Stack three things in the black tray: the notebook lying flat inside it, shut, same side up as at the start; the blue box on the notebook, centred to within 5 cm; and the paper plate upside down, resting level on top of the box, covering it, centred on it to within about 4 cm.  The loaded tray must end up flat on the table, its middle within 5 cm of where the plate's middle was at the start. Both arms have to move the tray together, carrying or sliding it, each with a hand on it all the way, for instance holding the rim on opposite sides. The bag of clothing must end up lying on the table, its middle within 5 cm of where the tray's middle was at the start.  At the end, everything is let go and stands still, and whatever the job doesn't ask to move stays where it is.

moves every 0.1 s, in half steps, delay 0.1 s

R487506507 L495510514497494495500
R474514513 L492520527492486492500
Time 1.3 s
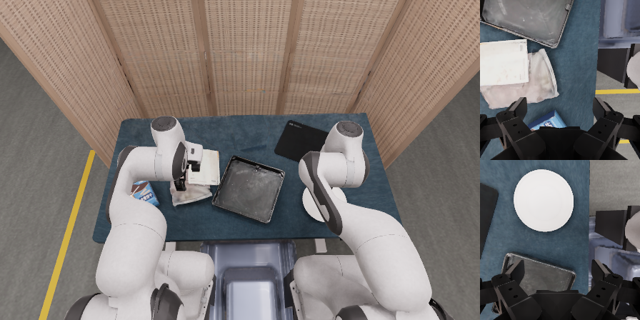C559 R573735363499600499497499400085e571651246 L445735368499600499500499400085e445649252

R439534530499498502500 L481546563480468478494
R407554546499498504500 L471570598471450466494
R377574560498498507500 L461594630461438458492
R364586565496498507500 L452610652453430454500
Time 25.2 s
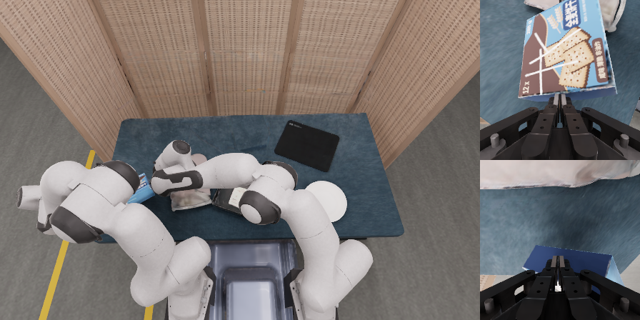C559 R397783388444583497505500400002e521685333 L354782365547583530553500415001e413655315

R483496492 L513498503
R483496492 L514498505
R483496492 L514498505
R483496492 L514498505
R483496492 L514498505
R483496492 L514498505
R483496492 L514498505
R492494492 L520496505
R498492492 L527494508
R519486495499500502498 L545488513501506498499
R536480497 L560482518501508498499
R564470498499502504498 L586472523502512500499
R584464499 L604466529502514500499
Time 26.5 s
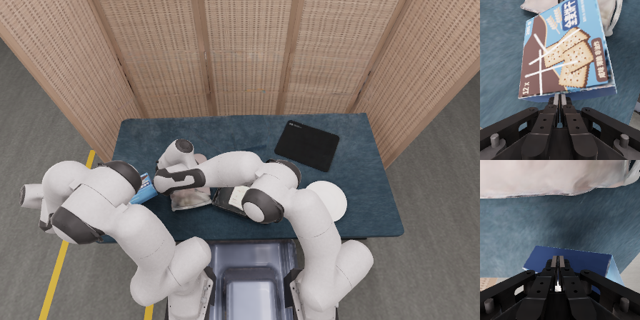C559 R403781389445583496504498400002e525681334 L360780367549582528550500414001e416653313

R609458499 L626462534502516500499
R623456498505500505498 L640462539500516502499
R635462497505500503498 L651470540500518502499
R641470495505502503498 L657476541502518501499
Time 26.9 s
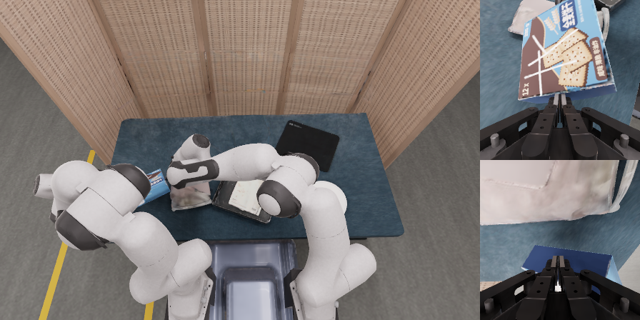C559 R421776392444583496502497400002e537671333 L377775372552582524543499409001e424649308

R643478495505502503498 L661486540502518501499
R644484497505500505498 L662492537502518501499
R642488499507500504498 L663496539500520502499
R641488501507500504498 L661498542502520501499
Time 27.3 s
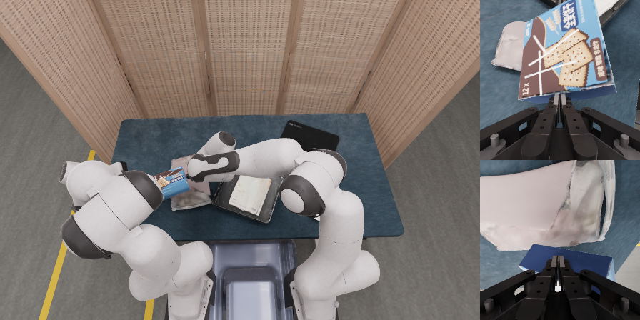C559 R446775392444583497500496400002e550661330 L400773377555582517532499405001e431645303

R637486504507502504498 L660498544502518501499
R636484507507502504498 L658498546504516501499
R634482509507500504498 L657498549504516501499
R632480510505500503498 L657496549504516501499
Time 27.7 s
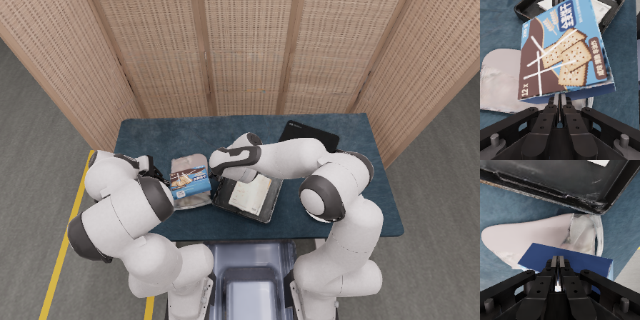C559 R471776393444583500497498400002e561654324 L424773383556582510521498402001e437644300

R631478510 L655496551504514501499
R629476511503500505498 L654496554506514500499
R627474513505498505498 L654498556506514499499
R627474513505498505498 L654498556506514499499
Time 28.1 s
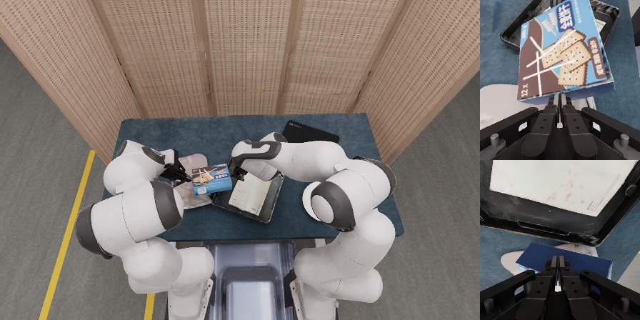C559 R495776394445583501495497400002e567650316 L447773388556582504510498401001e441644300

R626474516505498505498 L655500558504516499499
R626474518505500505498 L654502562504516499499
R615482520506500507498 L645510566504514499499
R604488521506498507498 L636518571503512497499
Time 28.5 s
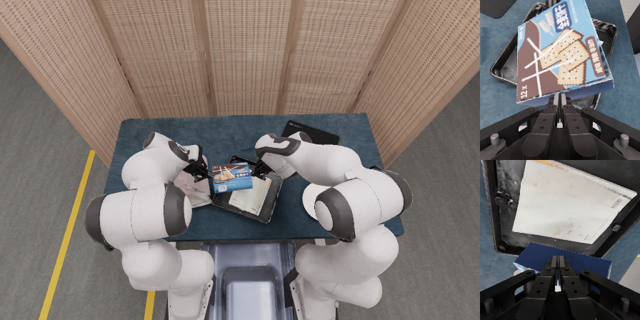C559 R518776395446584502493498400002e569647309 L470772391556583499499499400001e445644303

R579504519504498507498 L612534568503510497499
R561516520504496507498 L593548567501506498499
R534536518504496507498 L567566559
R513552519504494507498 L547578554501500496499
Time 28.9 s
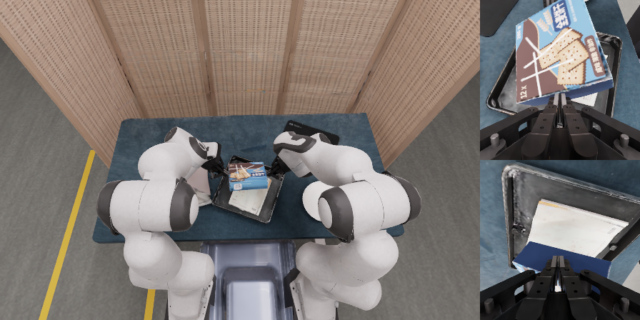C559 R532778395446584504491498400002e571647308 L484776395555583495493499400001e448646310

R497568519504494507498 L530586546
R487578522504494507498 L521590542505498495499
R482574517504496507498 L515580533507498496499
R480566511504496507498 L513570526507498496499
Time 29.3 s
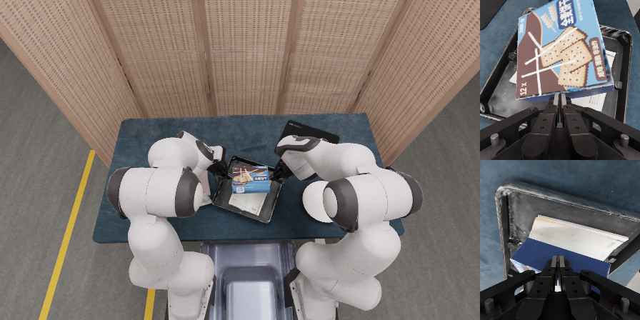C559 R534788393445584502492497400002e575649314 L486788395556583494493497400001e449649318

R481554507505498505498 L513556517507500496499
R480544503505498505498 L513548511507500496499
R480536503505498505498 L513542509507498496499
R481532505505498505498 L510540506506498499499
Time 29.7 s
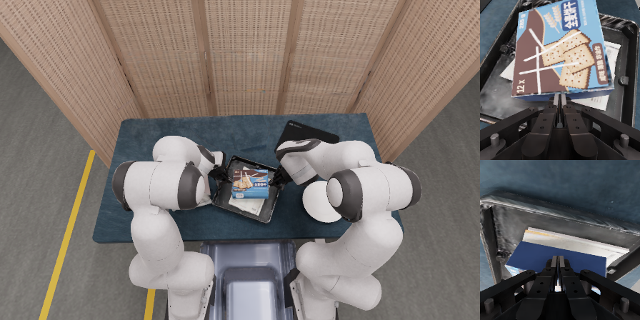C559 R534795390444583502492497400002e579652320 L486794393556583494493497400001e450652323

R479530507505498505498 L510538506506498499499
R480530509505498503498 L510538506506498499499
R480526511507498502498 L510534508506498499499
R479524514507498504498 L509532510506500499499
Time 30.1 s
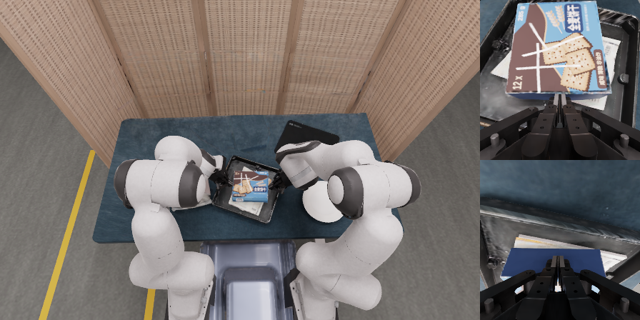C559 R534798388445583502492497400002e579653321 L486797391556583494493497400001e450652325

R487516516505496505498 L500524515506500499499
R498510517505496505498 L490520517
R507506519505496505498 L480520518
R515506519505498505498 L471520518
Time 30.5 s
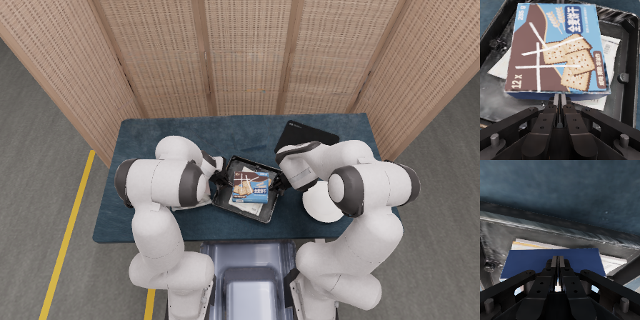C559 R534800387445583502492498400002e580653322 L486798391556583494493498400001e450653325

R523504517503498505498 L464518520
R531504517 L456518521
R529504517 L460516521
R523504517505496503498 L466516519
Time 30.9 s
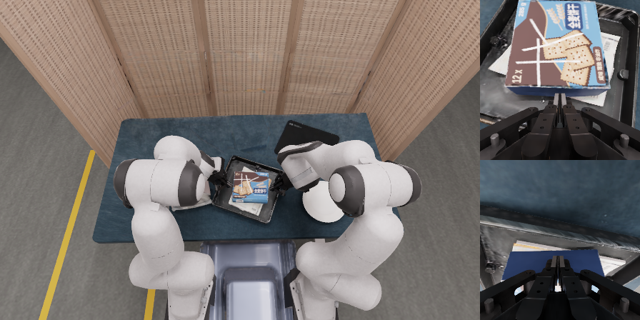C559 R536800387444583503491497400002e581653322 L483798391556582495494498400001e449653325

R517502516504496501498 L473516517
R512502515504496501498 L478516518
R512502515504496501498 L480516518
R512502515504496501498 L482516517
